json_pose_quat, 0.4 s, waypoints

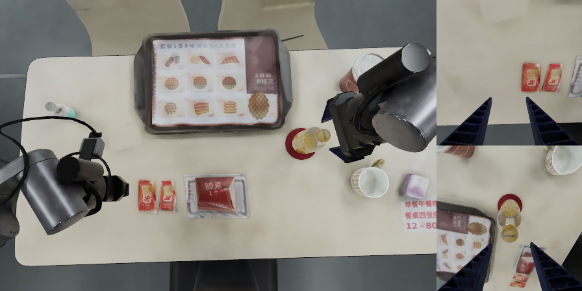R 386 -234 221, 0 0 -100, -97 -25 0, 60. L 261 263 113, -1 -1 -100, 3 -100 1, 54. Camera 299 2 860, 10 0 -100, 0 -100 0
{"right": {"position": [0.386, -0.234, 0.221], "rotation": [0.001, -0.792, 0.611, -0.002], "gripper": 0.060}, "left": {"position": [0.261, 0.263, 0.113], "rotation": [0.003, 1.000, 0.014, -0.003], "gripper": 0.054}}

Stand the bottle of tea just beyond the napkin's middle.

{"right": {"position": [0.386, -0.233, 0.176], "rotation": [0.002, -0.792, 0.611, -0.002]}, "left": {"position": [0.261, 0.263, 0.114], "gripper": 0.053}}
